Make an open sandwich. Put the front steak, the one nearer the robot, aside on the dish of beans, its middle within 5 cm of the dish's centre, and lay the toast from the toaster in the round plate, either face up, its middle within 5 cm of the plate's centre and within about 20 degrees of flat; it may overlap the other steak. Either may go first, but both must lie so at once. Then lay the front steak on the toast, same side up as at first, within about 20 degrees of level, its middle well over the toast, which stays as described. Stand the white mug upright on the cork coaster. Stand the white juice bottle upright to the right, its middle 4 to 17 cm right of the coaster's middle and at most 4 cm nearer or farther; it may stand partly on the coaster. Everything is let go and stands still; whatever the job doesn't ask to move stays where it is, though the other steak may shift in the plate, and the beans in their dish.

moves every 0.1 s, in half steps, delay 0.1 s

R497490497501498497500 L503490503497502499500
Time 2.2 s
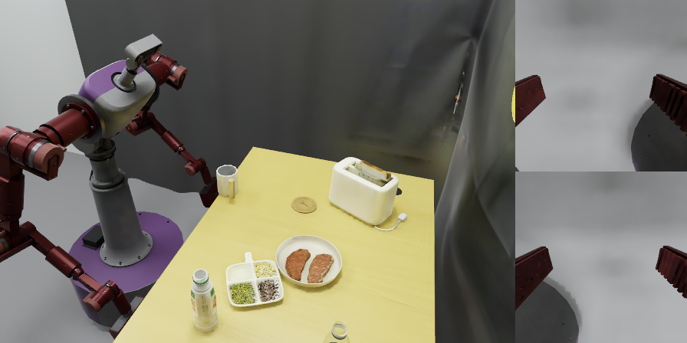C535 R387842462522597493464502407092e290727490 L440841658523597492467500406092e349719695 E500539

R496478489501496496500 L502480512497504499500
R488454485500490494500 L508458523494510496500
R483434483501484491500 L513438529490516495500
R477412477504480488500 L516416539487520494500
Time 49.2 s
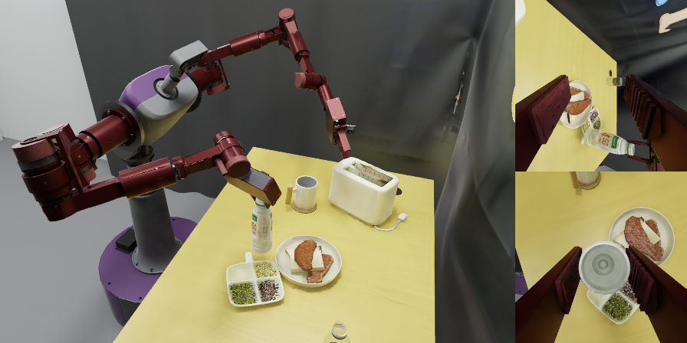C535 R505673474530588538578501437035e404611401 L569661517521547414485415450046e525591662 E500539

R573508605498492501500
R572510608
R571514606500494500500
R570518604500494500500
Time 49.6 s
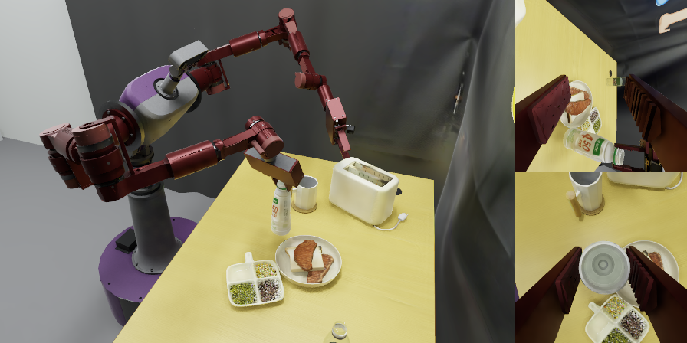C535 R519675493528588538580500440035e422611414 L569661517521547414485415450046e525591662 E500539

R558522588500496500500
R545524571
R529524542500498500500
R513522523
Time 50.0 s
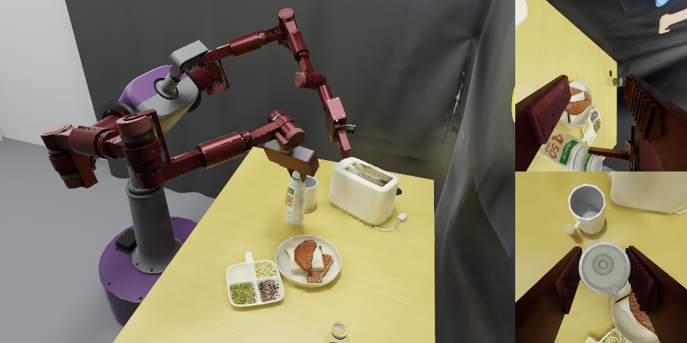C535 R531679511527588539582500443035e436614427 L569661517521547414485415450046e525591662 E500539

R504512509
hold
hold
hold
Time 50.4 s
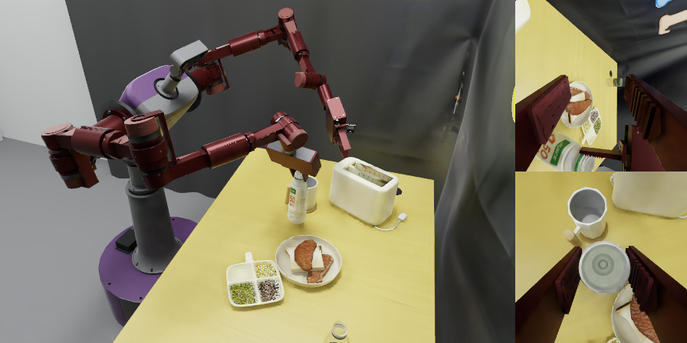C535 R532681513527588539582500443035e439616429 L570661518522547414486415450046e525591663 E500539

R501508502
R501516502500498500500
R501528502
R500538500
R500530500
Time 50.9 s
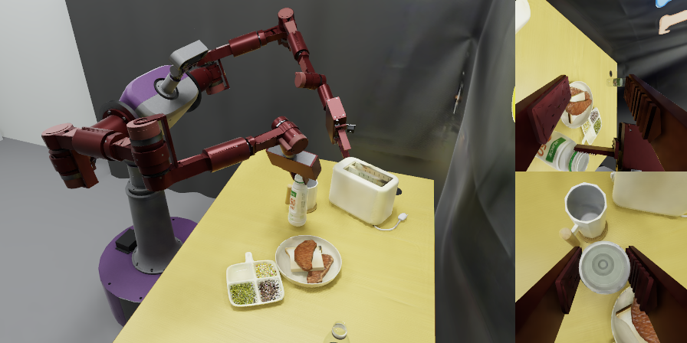C535 R533687513527588540583500444035e439618429 L570661518522547414486415450046e525591663 E500539

R500516500
R500508500500500500529
R500502500500500500529
R500500500500500500510
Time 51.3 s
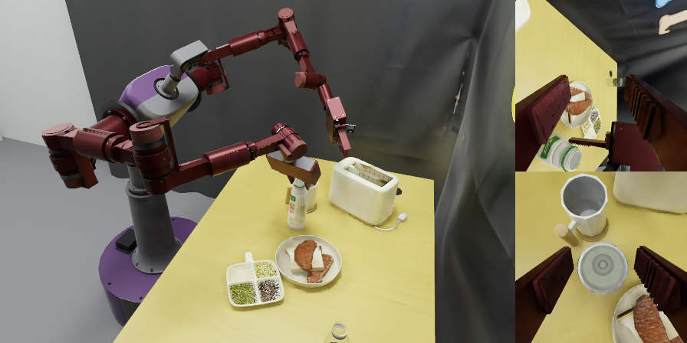C535 R533689513527588540583500444063e439619429 L570661518522547414486415450046e525591663 E500539

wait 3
R500490500
R500478500
R499454498
R498434496
